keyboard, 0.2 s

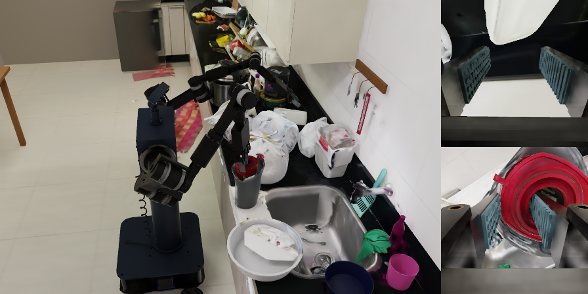R 96 978 1296, 12 99 6, 34 -9 93, 32. L 444 1089 2048, 74 67 1, 1 -3 100, 51. Base. Head -24 33. Camera 1433, 0 56 83, 100 0 0

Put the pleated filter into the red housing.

R> d4 f12 k1 j2 x20 L> d32 f18 s8 i3 e5 l4 z2
